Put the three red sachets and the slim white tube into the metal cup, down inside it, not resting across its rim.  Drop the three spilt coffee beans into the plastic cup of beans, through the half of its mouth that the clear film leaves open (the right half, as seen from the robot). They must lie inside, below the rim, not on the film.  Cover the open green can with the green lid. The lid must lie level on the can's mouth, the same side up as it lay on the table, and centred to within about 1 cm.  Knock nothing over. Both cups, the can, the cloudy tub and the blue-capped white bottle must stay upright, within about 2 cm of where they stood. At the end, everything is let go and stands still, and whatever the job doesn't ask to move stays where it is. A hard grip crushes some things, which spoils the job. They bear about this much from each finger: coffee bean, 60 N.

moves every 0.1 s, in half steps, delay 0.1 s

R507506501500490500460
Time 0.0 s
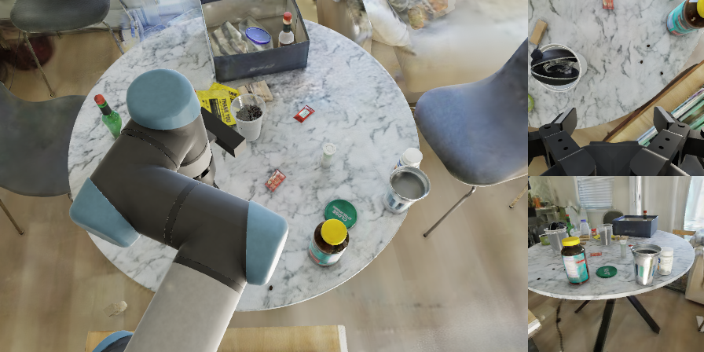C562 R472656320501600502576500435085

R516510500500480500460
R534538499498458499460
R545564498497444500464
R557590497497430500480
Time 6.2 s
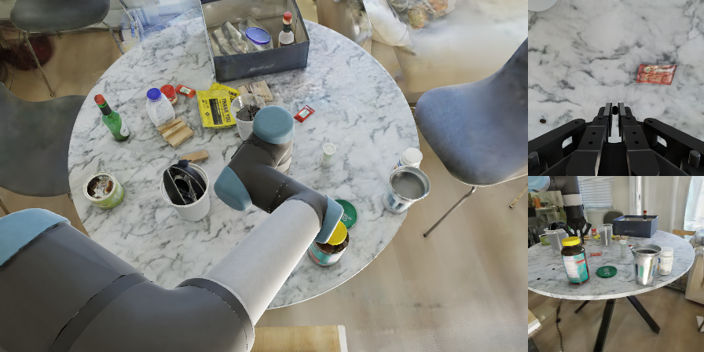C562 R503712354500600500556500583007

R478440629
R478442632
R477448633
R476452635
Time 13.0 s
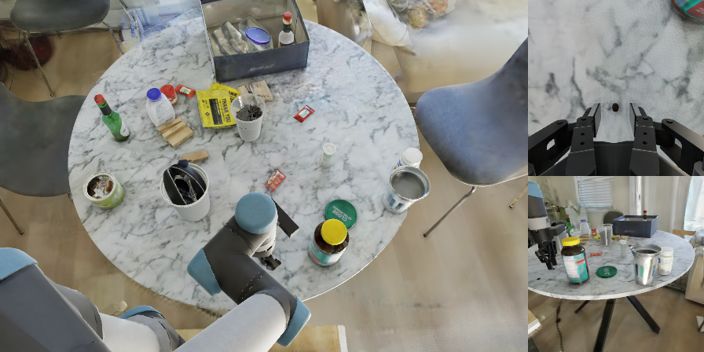C562 R496731315500600500565500424034

R500510500
R498504499
R498504499
hold
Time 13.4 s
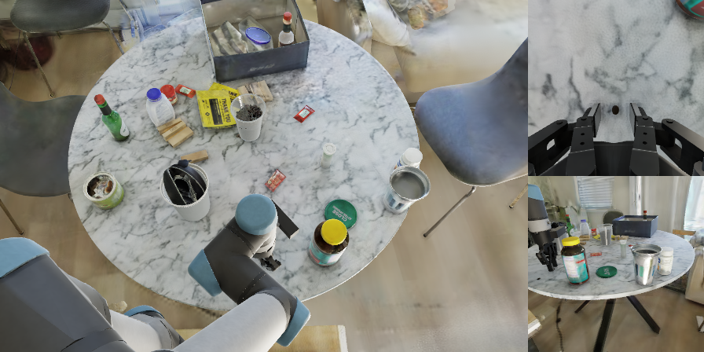C562 R496732315500600500565500424034

hold
hold
hold
R500500500500500500466
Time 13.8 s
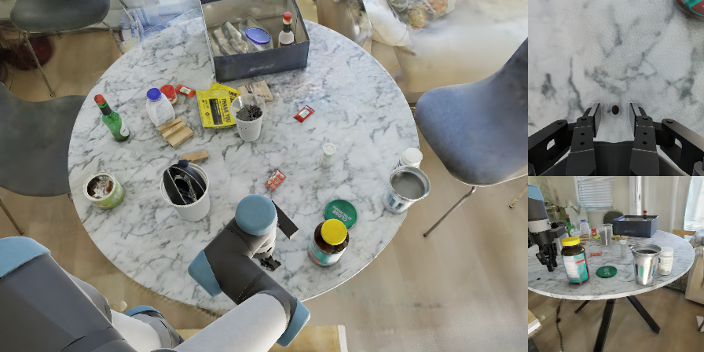C562 R496732315500600500565500424034

R500500500500500500466
R500500500500500500467
R500500500500500500482
R500500500500500500493
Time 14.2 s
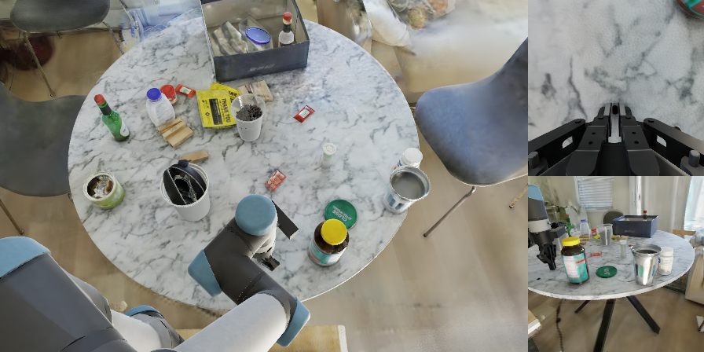C562 R496732315500600500565500424007

R500500500500500500493
R500500500500500500493
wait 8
R500488510
R501476521
R500454557500494500493
R499442584500490500493
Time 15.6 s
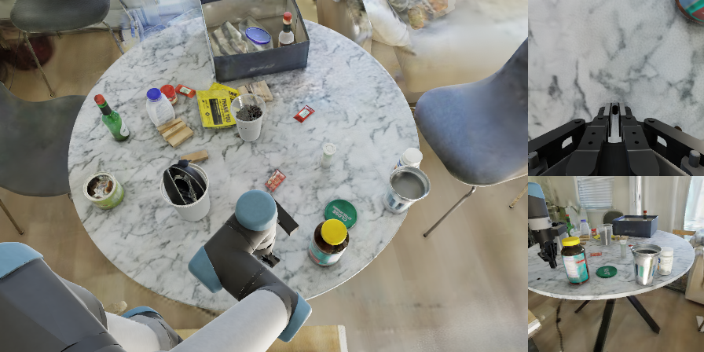C562 R496730317500600500565500424007

R497430616500486500493
R495428624500486500493
R496428633500486500493
R496432633500486500493
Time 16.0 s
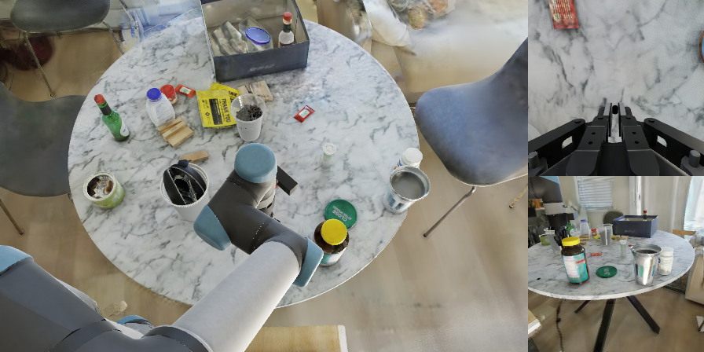C562 R495718337500600500571500429007

R496436636500486500493
R495438637500484500493
R495440637500484500493
R495444640500484500493
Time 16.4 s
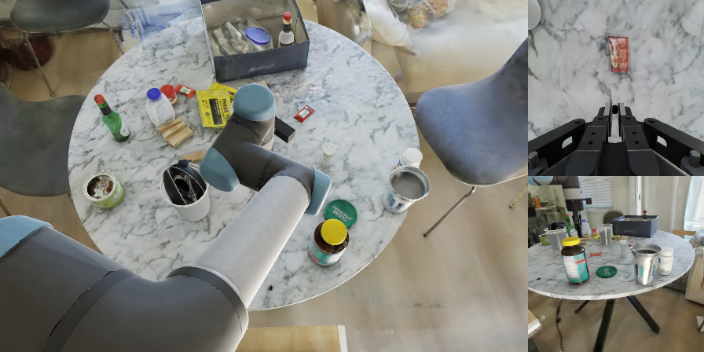C562 R494706362500600500577500436007

R495448640500486500493
R495452643500486500493
R495462640500484500493
R493472639500484500493
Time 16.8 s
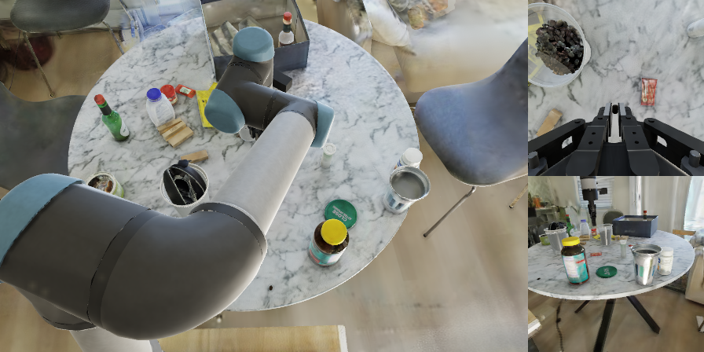C562 R494697387500600500582500443007

R494494619500486500493
R494508600500490500493
R495524563500492500493
R495528537
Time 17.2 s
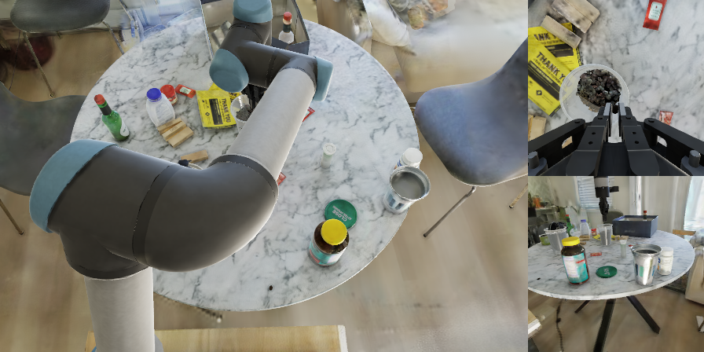C562 R493696408500600500587500450007

R497526513
R497518507
R497506503
R499504502
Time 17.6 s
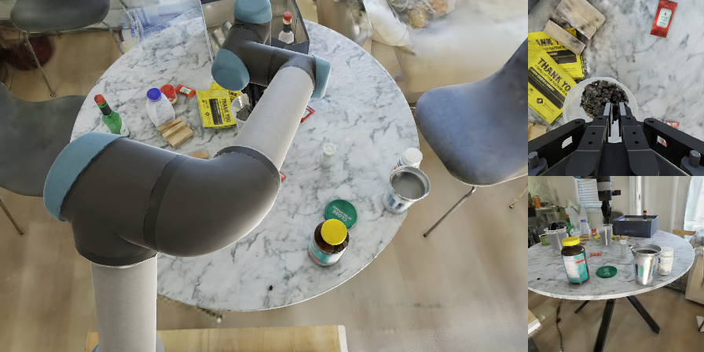C562 R493700411500600500587500451007

hold
hold
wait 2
R499498502500500500527
R499496502500500500527
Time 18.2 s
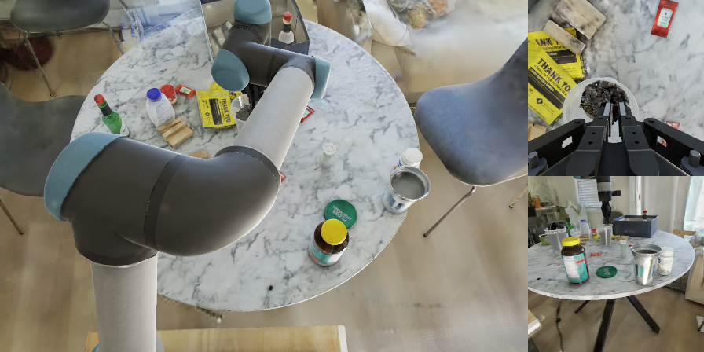C562 R493700411500600500587500451007

R499496502500500500527
R499498502500500500516
hold
hold
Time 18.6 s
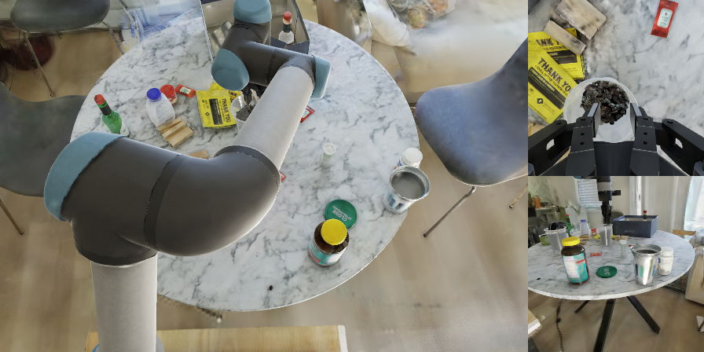C562 R493700411500600500587500451034

hold
hold
hold
hold
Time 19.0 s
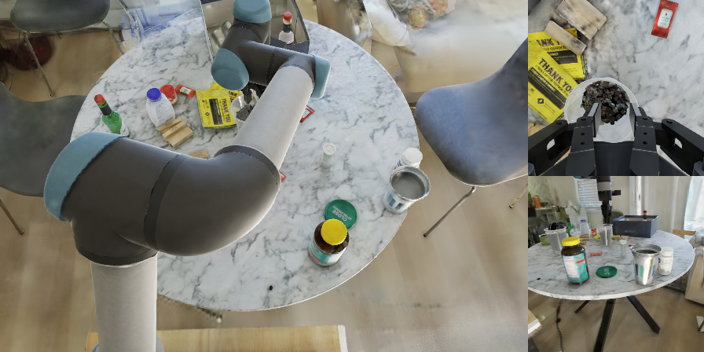C562 R493700411500600500587500451034

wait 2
R502488488
R502476478500498500500
R505476437500494500500
R510484402500492500500
R513498366500490500500
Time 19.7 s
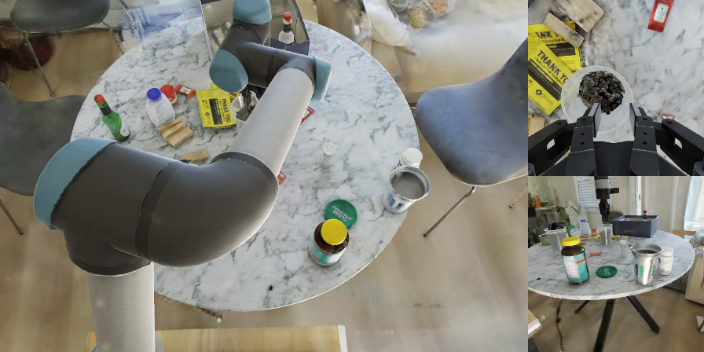C562 R493697404500600499588500453034

R515506358501490498500
R515518350501488498500
R515522350503488500500
R516526353502488501500
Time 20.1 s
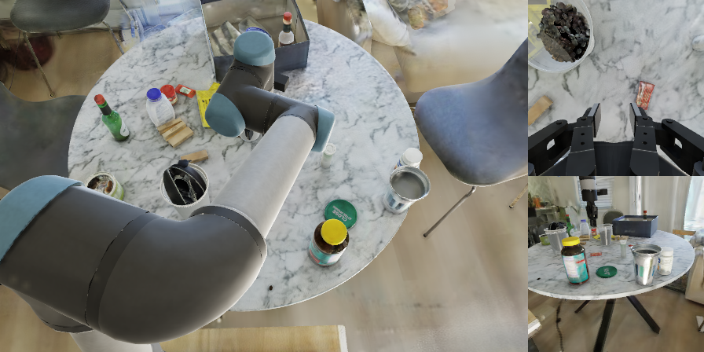C562 R495699379500600499591500459034

R514526352502490501500
R514530355500490500500
R513532354501490498500
R513534356501488498500
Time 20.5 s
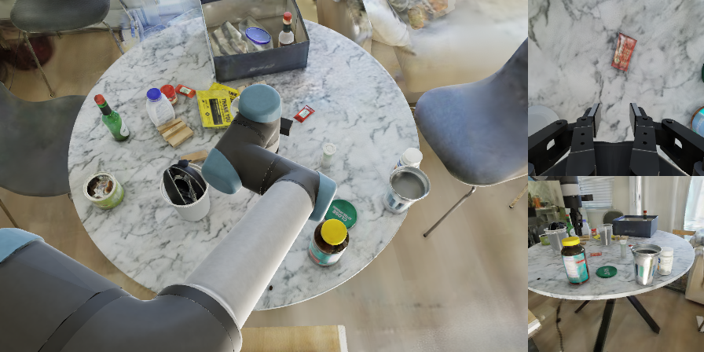C562 R497705352500600500594500466034

R513536354501488498500
R514538355500488500500
R514540355500490500500
R514540359500490500500
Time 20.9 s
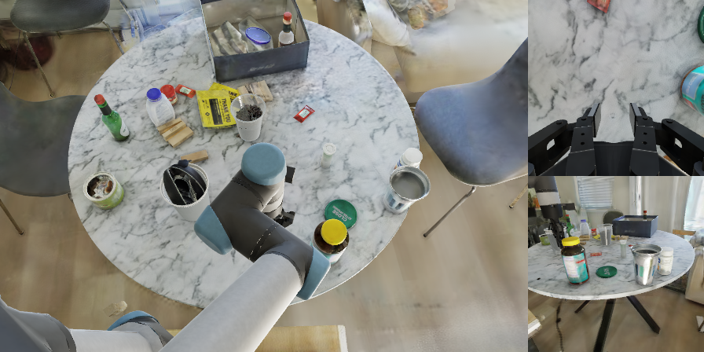C562 R499712326500600500596500473034

R511540362501490498500
R510536382501490498500
R509532399500492500500
R507524431
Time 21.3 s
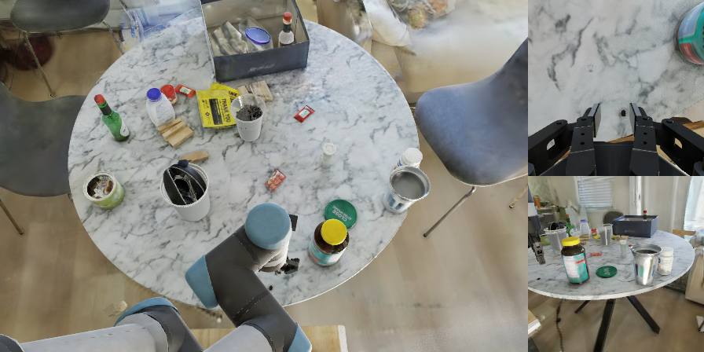C562 R501719302500600500598500480034

R503520448
R501512473501498498500
R502510481
R501504493
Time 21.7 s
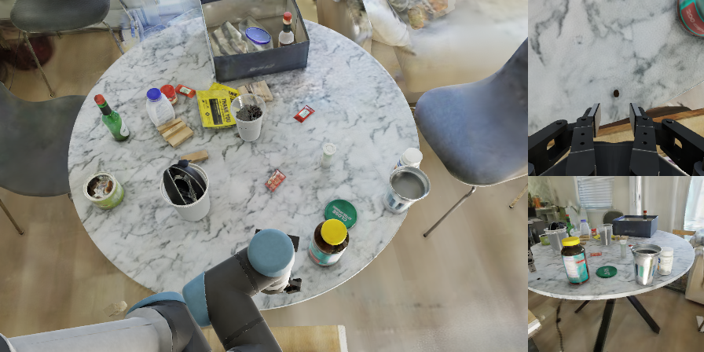C562 R502722294500600500598500482034

R499504494
hold
hold
hold
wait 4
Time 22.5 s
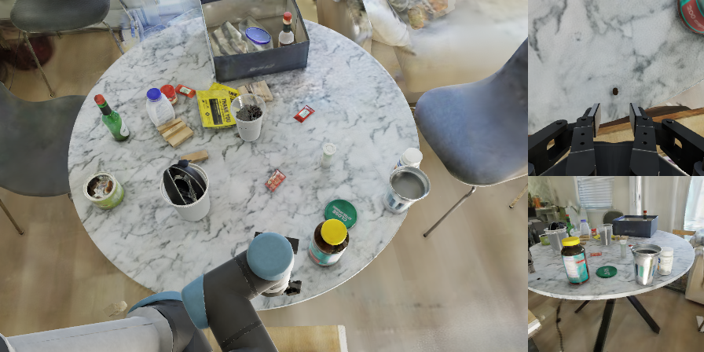C562 R502722293500600500598500482034

R502516510
R504532521
R502544520
R501542511
R499532502
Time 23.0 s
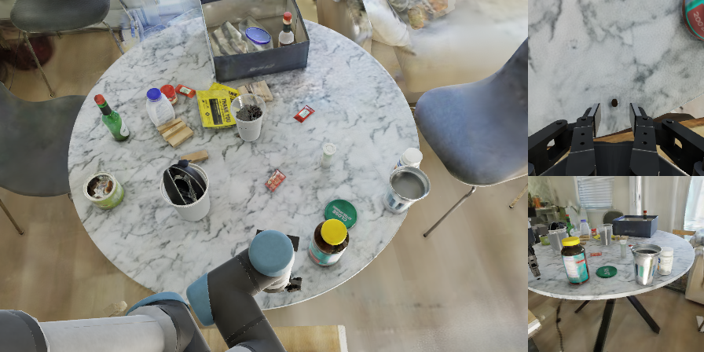C562 R503728296501600500598499482034

R499524502
R497514500
R497510500
R497506500
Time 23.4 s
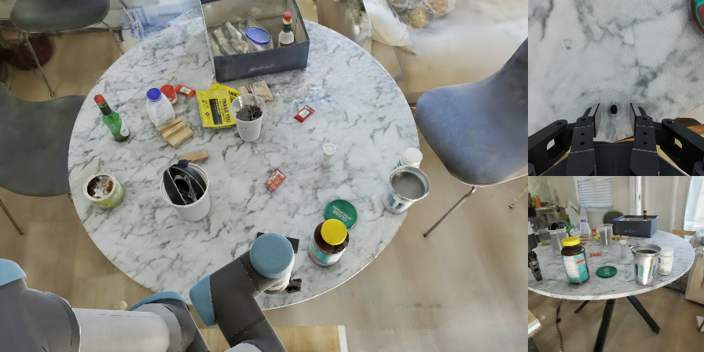C562 R503732296501600500598499482034

R497504500
hold
hold
hold
